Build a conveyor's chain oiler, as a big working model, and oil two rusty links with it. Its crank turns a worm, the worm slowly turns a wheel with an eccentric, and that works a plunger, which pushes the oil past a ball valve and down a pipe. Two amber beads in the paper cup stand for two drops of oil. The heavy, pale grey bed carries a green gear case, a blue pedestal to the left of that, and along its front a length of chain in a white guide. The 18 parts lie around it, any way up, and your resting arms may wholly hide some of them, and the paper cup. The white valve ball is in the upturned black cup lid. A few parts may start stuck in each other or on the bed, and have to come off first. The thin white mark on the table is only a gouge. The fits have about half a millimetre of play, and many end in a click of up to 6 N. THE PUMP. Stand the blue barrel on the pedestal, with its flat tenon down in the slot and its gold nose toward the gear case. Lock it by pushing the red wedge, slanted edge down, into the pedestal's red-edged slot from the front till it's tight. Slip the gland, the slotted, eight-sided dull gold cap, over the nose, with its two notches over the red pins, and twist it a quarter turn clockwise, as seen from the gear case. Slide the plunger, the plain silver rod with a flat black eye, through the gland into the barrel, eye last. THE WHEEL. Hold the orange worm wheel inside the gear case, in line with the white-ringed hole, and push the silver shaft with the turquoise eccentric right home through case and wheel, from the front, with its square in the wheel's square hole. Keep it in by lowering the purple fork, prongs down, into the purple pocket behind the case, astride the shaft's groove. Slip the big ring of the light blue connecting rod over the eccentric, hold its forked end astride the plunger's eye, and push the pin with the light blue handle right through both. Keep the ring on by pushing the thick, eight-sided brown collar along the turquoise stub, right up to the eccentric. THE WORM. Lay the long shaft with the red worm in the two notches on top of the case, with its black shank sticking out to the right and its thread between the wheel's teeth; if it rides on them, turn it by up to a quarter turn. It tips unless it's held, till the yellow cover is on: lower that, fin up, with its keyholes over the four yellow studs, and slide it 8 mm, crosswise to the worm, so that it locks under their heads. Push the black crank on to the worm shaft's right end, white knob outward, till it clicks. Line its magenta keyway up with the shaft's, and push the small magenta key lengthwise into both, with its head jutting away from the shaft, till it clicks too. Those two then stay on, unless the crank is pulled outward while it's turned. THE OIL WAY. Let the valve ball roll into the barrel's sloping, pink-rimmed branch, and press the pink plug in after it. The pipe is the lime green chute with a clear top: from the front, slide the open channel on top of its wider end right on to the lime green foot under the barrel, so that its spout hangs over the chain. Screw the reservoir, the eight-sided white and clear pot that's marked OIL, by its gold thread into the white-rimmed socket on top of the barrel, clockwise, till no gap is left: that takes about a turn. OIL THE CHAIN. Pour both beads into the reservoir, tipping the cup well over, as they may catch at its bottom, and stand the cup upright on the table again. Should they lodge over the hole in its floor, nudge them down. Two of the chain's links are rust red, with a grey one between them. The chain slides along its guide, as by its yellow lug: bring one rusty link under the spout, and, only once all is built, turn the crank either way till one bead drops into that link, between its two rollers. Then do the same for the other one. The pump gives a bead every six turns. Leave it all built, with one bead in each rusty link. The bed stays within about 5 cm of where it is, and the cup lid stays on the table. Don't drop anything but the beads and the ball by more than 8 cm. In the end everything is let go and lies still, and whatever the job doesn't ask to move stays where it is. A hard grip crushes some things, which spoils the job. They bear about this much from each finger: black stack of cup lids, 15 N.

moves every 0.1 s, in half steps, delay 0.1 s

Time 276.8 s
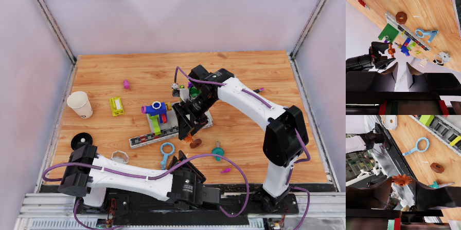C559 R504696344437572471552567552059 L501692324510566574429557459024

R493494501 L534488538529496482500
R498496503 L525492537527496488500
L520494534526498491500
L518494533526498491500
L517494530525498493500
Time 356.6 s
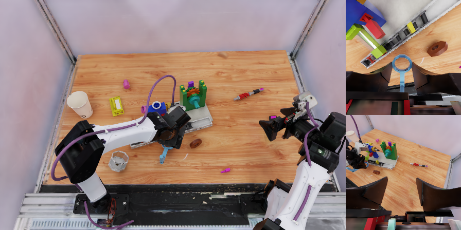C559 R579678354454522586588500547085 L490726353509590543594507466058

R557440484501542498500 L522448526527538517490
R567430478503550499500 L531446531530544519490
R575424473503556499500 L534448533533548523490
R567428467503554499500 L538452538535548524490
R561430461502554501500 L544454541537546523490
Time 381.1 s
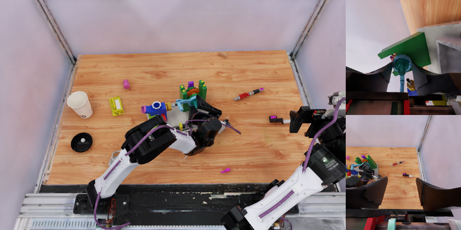C559 R598662347501521598600500499085 L519718395502517599458590486058

L516502500482514536490
L516502500490514513490
L518500501497514494490
L520498502501514482490
L520498502504514472490
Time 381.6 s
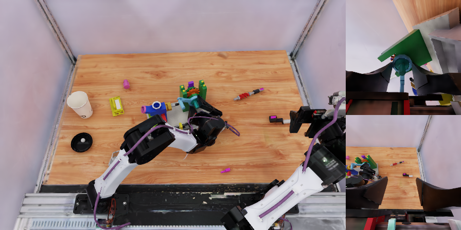C559 R598662347501521598600500499085 L519718395500522598449584481058

L521498503509514464490
L521496503510514458490
L521496503511514456490
L515498502509514464490
L509498500506514473490
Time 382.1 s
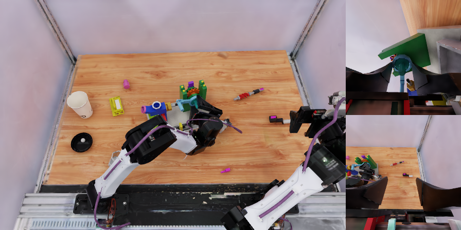C559 R598662347501521598600500499085 L520718395503516599464592486058

L509498500504514484490
L507500499500514491490
L507500499500512496490
L507500499499510497490
L505500498499510497490
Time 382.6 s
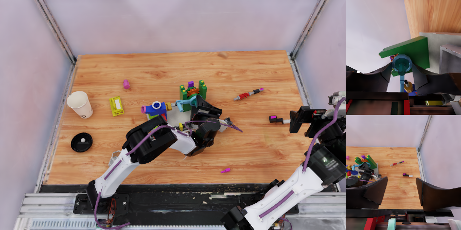C559 R598662347501521598600500499085 L520718396506513599471595489058

L505500498499510497490
L505500498499510497490
L505500498497508501490
L504502498499506502490
hold
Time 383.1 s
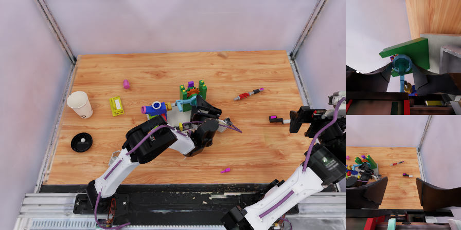C559 R598662347501521598600500499085 L520717396509512599473596491058

hold
hold
hold
hold
hold
R483478513502494501500
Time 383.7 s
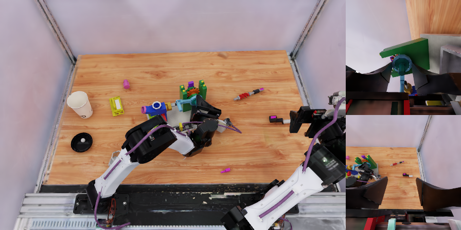C559 R598662347501521598600500499085 L520717396511512599474596491058

R467456525502486504500
R454434536504480505500
R470432529505488503500
R473428528507492504500
R466430527507494508500
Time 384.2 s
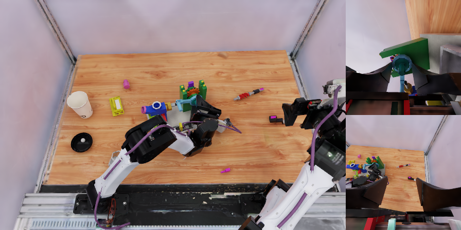C559 R590656352487521597599502512085 L520717396511512599473596491058

R454420533508490509500
R466430527508494507500
R467430525508496509460 L499500502498498499490
R464430523507498511460 L499500502500498496490
R447420525508492514460 L497500501501498494490
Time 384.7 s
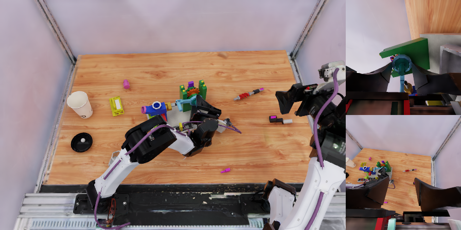C559 R581647357476519595597507523062 L520718396510513599472596491058

R460428519510496510479 L499500502502498492490
R462430522508498514483 L497500501503498490490
R458434525505498516493 L496500502504498489490
R439426530504492518500 L496500502503498486490
R457438524506498515500 L497500501503498486490
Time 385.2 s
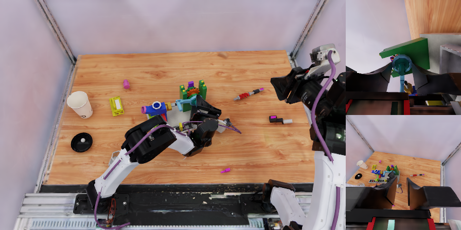C559 R569638362464516592593515534027 L520717396511513599472596491058

R457446524503500515500 L497500501504500484490
R452452524500502516500 L497500501505498482490
R435442525499496518500 L497500501506498481490
R452446519500500516500 L496500500507498483490
R456460521498504515500 L493502501506496490490
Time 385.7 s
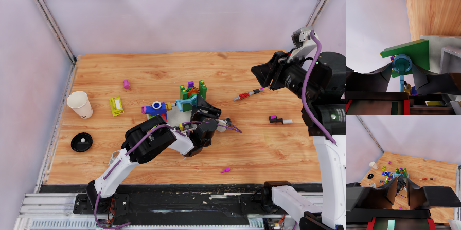C559 R556633368454518587588524542027 L521717396513511599477597492058

R451470523494504515500 L488504500504494493490
R432470523492500514500 L487506499502492497490
R451470521495504513500 L485508498502492497490
R456484521491508508500 L485508498501492498490
R453494517489508507500 L485508498503492499490
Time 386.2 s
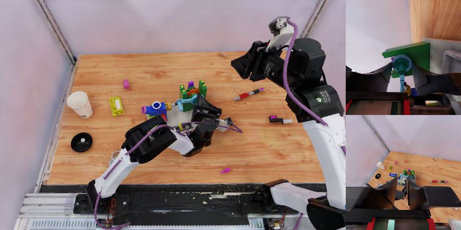C559 R542633373449522583584532543027 L522716396515509598481598494058

R438496520485506506500 L487506499502492501490
R453500517488506505500 L487506499499492502490
R462514518487510499500 L489508499498494503490
R464522514486512497500 L489508499498494503490
R451528514483510493500 L489508499498494503490
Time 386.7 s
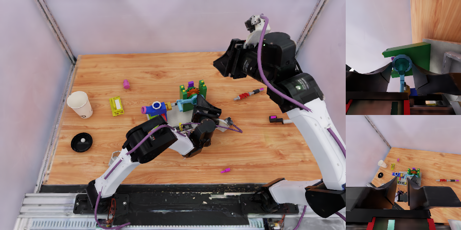C559 R530638377448530580584536541027 L522716396515508599483598495058

R464518512487510495500 L489508499498494503490
R473530515486512492500 L491508500498494503490
R479538513485512489500 L491506500498494503490
R470544513485512487500 L491506500498496503490
R476532510488510489500 L493506501
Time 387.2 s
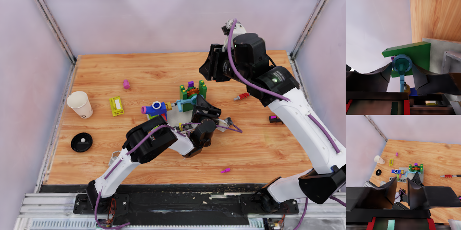C559 R520648379451543576586535536027 L521717396514508599482598495058

R480542507488512484500 L493504501
R484544505488512481500 L496504500
R478550506487512479500 L496502500
R484540507489510482500 L497502501
R488548505491510479500
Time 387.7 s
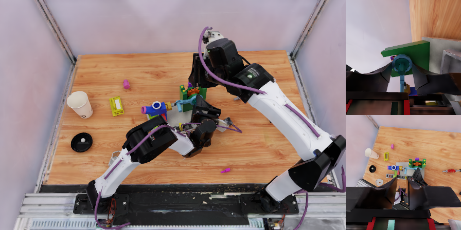C559 R513661380458557570591528532027 L521717396513508599481598494058

R490548501492510477500
R480556498491510474500
R487544499491510479500
R488550500493510475500
R494548499494510474500
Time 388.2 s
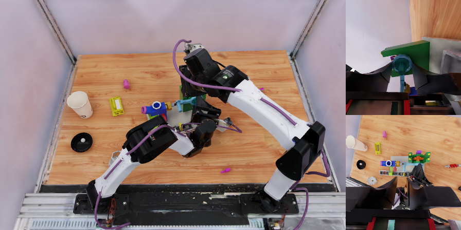C559 R507675379468569565594516530027 L521717396513508599481598494058

R488554498496510470500
R492540498498508476500
R497546498499508474500
R500546500500508472500
R496552500501508470500
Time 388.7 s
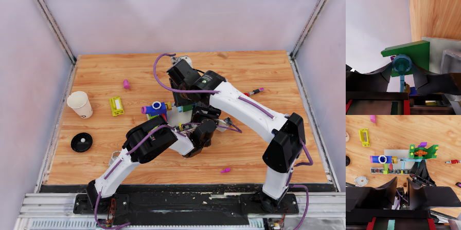C559 R503688377479577560596503529027 L521717396513508599481598494058

R496546500500506475500
R502540505501506478500
R509524512504508484500
R512520516506508485500
R508520514505506487500
